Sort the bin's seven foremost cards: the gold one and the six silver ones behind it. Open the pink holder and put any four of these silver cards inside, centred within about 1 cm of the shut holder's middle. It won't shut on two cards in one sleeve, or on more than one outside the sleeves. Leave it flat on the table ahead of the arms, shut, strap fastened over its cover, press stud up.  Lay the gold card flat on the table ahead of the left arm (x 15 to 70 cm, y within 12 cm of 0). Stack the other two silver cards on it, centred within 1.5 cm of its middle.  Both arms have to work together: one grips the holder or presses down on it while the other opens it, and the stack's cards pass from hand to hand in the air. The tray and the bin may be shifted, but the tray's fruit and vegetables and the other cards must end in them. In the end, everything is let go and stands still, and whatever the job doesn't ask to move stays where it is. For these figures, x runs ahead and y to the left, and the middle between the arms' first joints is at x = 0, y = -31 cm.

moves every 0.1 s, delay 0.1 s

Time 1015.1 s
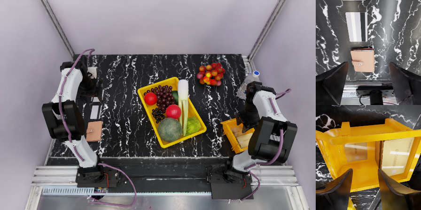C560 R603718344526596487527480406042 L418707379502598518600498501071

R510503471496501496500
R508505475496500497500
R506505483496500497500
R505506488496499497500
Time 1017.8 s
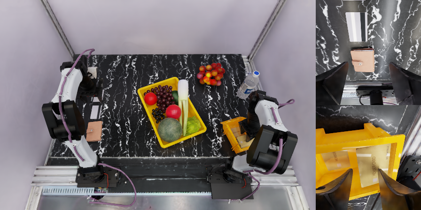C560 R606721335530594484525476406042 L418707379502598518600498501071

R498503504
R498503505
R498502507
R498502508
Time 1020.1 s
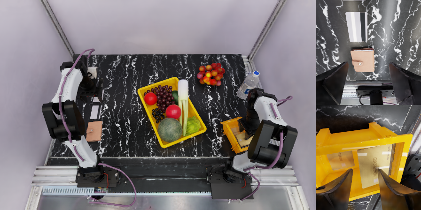C560 R605721338529594482524475406042 L418707379502598518600498501071

R501492496503500500500
R501493493503499500507
R501493489502499500507
R502493483500499500510
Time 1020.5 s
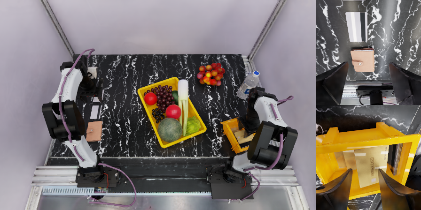C560 R605721341527595488524481405046 L418707379502598518600498501071

R501495478499499500505
R501497475498498500508
R501497475498498500505
R501497476497497500508
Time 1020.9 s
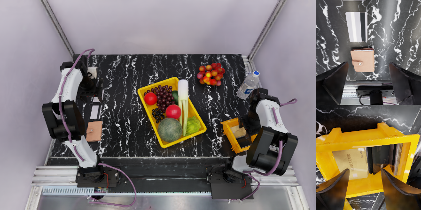C560 R605720340527596494523487403057 L418707379502598518600498501071

R501497477497497500505
R500498478496497500500
R500499479495497500500
R500499481495497500500
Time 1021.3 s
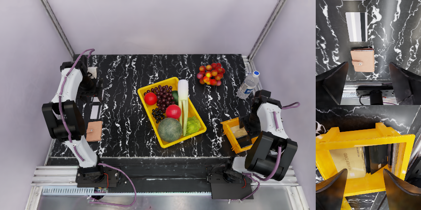C560 R605719339526596496523490403061 L418707379502598518600498501071

R500500481494498500500
R500499481494498500500
R500499481494498499500
R499499482494498499500
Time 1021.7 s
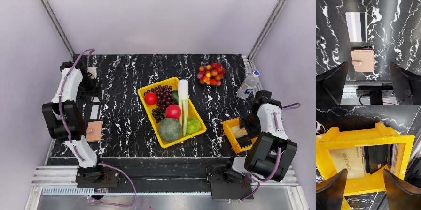C560 R605719338526597497524490403061 L418707379502598518600498501071

R499499486495499499500
R501499489496499499500
R502500493497500499500
R502500496
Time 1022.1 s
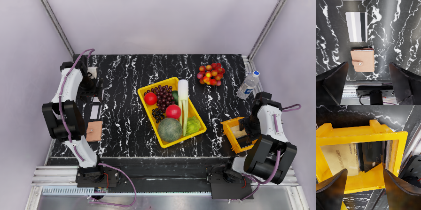C560 R605719335525597494526487404061 L418707379502598518600498501071

R502500499
hold
hold
hold
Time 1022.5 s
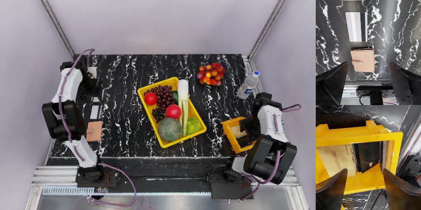C560 R605719334526596493525486404061 L418707379502598518600498501071

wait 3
R498500508
R496500514
R494500520
R493500525501500500500
R495500530506498500500
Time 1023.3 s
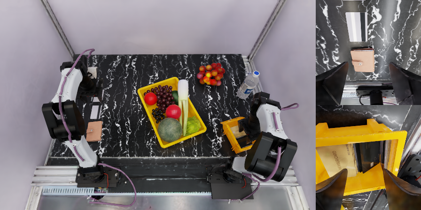C560 R604720335526596491526484405061 L418707379502598518600498501071

R496501531510497501500
R497503531512496501500
R495504531512496502500
R494504525509496503500
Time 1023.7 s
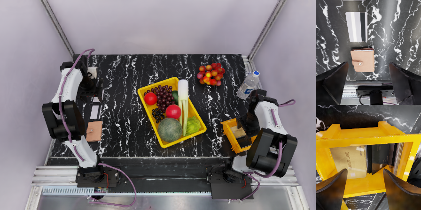C560 R604721340527596495528488405061 L418707379502598518600498501071

R493504517506497504500
R493504511504497504500
R493504509503497504500
R493504508502497503500
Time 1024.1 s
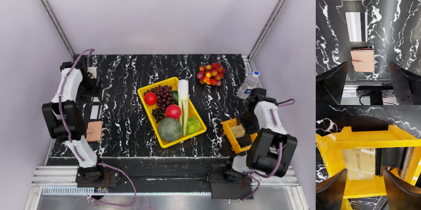C560 R604721344527596501529493404061 L418707379502598518600498501071

R493503507502497503500
R494503506501498503500
R496502504
R498502502
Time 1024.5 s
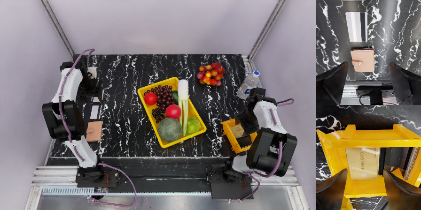C560 R603722345525597502530495405061 L418707379502598518600498501071

hold
hold
hold
hold
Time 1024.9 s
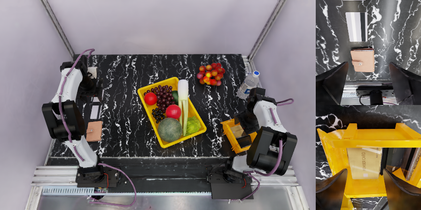C560 R602722345524597503531495405061 L418707379502598518600498501071

R501501500
R501504500
R501506500
R501508500
R500509500
R501509500
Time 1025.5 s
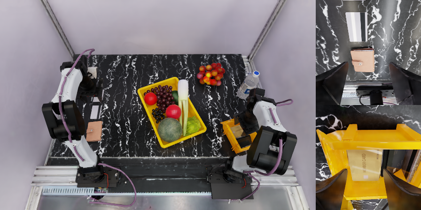C560 R602724346524597503531495405061 L418707379502598518600498501071

R501509500
R501509501
R501507501
R501504500
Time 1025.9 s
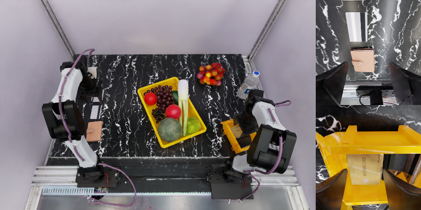C560 R602726346523597503531495405061 L418707379502598518600498501071

R501502500
hold
hold
hold
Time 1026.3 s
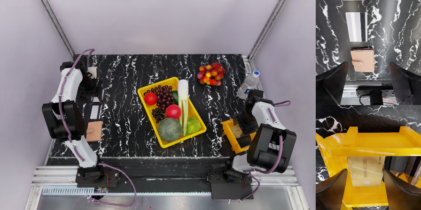C560 R602727346524597503531495405061 L418707379502598518600498501071

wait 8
R501500500500500499495
R501500500500500499495
hold
hold
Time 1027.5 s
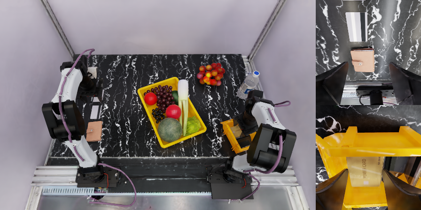C560 R602727346524597503531495405058 L418707379502598518600498501071

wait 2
R501500500500500499493
R501500500500500499493
R501500500500500500494
R501500500500500500504
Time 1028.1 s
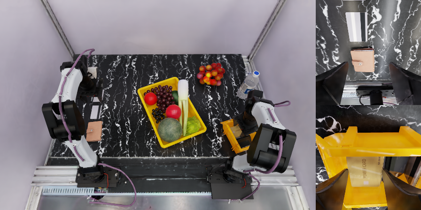C560 R602727346524597503531495405057 L418707379502598518600498501071

hold
R501500500500500500490
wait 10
R499493500
R499486501
R499480501
R500473503
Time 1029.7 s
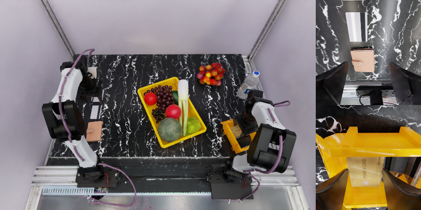C560 R602727346524597502532495405057 L418707379502598518600498501071

R499468506
R497465508
R493467512
R488470515
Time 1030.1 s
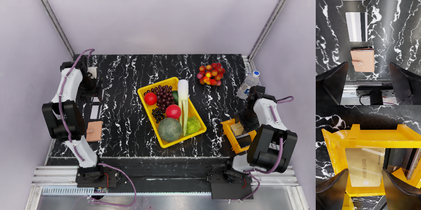C560 R602720347524597502532494406057 L418707379502598518600498501071

R483479522501501500490
R480488527
R478494531
R478495534500503501490
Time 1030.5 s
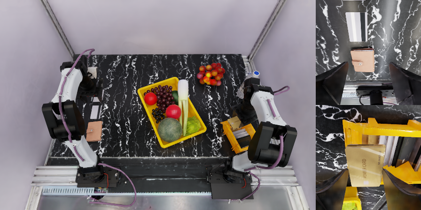C560 R597716354524597503536494407057 L418707379502598518600498501071

R478493536502505500490
R479493536502505500490
R478493536502507500490
R479493535502507500490
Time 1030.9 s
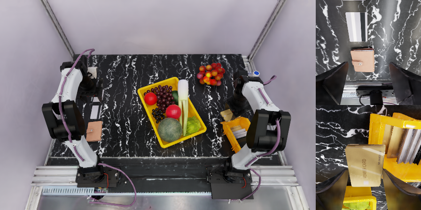C560 R591717366524597504536495407057 L418707379502598518600498501071

R479494535501508500490
R478494534501508500490
R478494533501509501490
R478494532501509501490
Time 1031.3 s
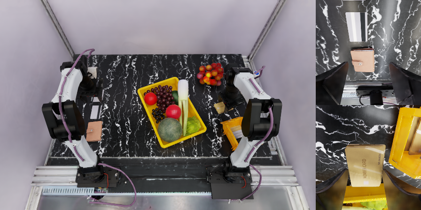C560 R584718377524597504533495406057 L418707379502598518600498501071

R481498527500510501490
R483501523500510500490
R488508513500508500490
R492512507500506500490
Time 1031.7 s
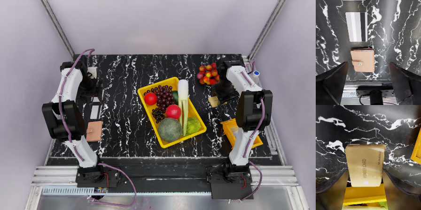C560 R578720386524597503528496404057 L418707379502598518600498501071

R496515504501504500490
R497520503501503500490
R498526501
R498528501
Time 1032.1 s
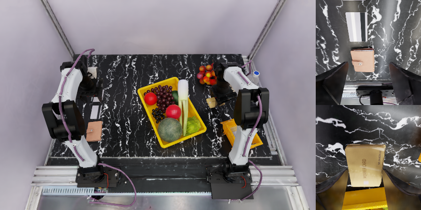C560 R577725387524597501526495404057 L418707379502598518600498501071

R498525503
R497520504
R497512504502502500490
R498505503
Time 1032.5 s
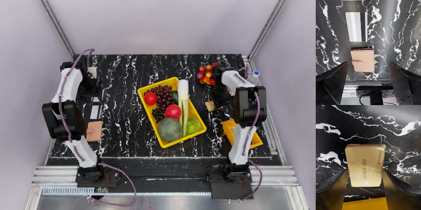C560 R578733387524597501526494404057 L418707379502598518600498501071

R498501502
R498500500
R498500499
R498500498
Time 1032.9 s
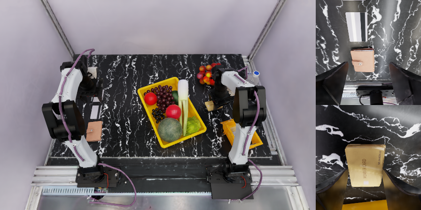C560 R577734388524597502526496403057 L418707379502598518600498501071

R498500498
R498500498
R499500498
hold
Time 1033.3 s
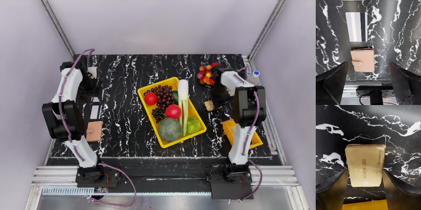C560 R577734388524597502524496403057 L418707379502598518600498501071

hold
hold
R501502499
R501504499
R500506499
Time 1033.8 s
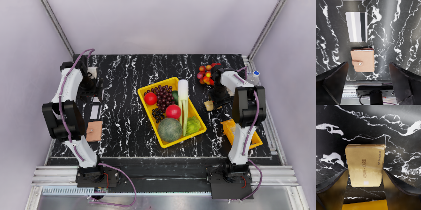C560 R577734388524597502524496403057 L418707379502598518600498501071

R500507501
R500508502
R500508503
R500506502
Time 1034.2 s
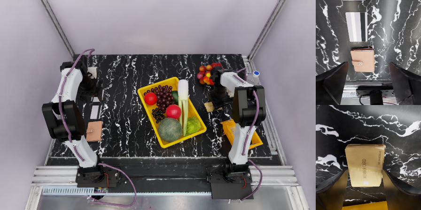C560 R577736387524597501524495403057 L418707379502598518600498501071

R500503502
R500501503501500500509
R500501503
R500501503
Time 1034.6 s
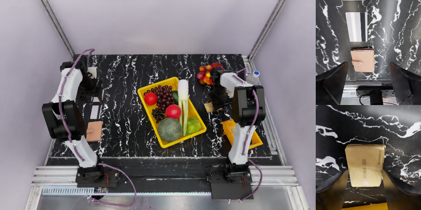C560 R577736387524597500524494403057 L418707379502598518600498501071

R500501502
hold
R500501501500500500514
R500501500500500500508
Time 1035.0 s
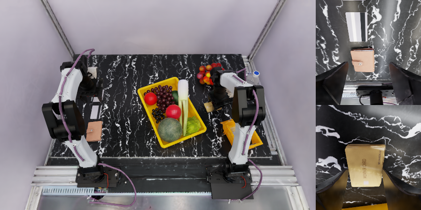C560 R577737387524597502524495403059 L418707379502598518600498501071

R500501499500500500505
hold
hold
hold
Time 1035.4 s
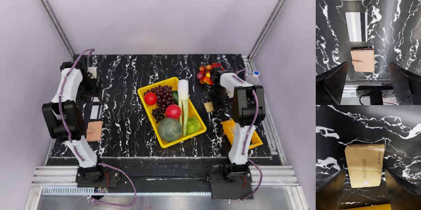C560 R577737387525597501524495403066 L418707379502598518600498501071

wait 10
R500491501
R500484501
R502474499500500500495
R503464497501500500495
R507454492502500500487
R511448488503500501490
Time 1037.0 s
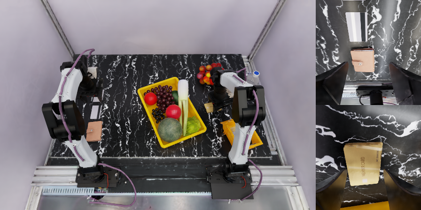C560 R577735386525597499524493403061 L418707379502598518600498501071

R515448483502500500483
R518452479501500500489
R521463473499498500489
R522472470497496500500
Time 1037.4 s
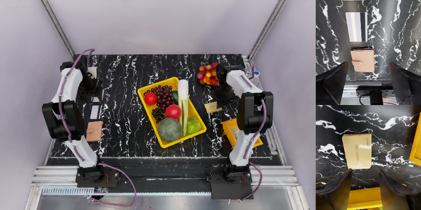C560 R580722382524597503523497403043 L418707379502598518600498501071

R524483464495494499500
R525491460494493499500
R526496459494493498500
R526497461495493498500
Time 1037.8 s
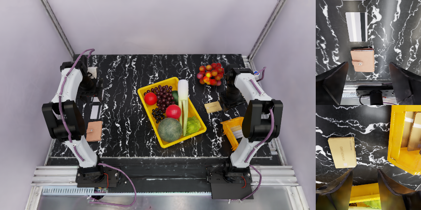C560 R586717372525597501525494403040 L418707379502598518600498501071

R526496465496494498495
R525497469497494499495
R523497472497495499500
R521497475498495499500
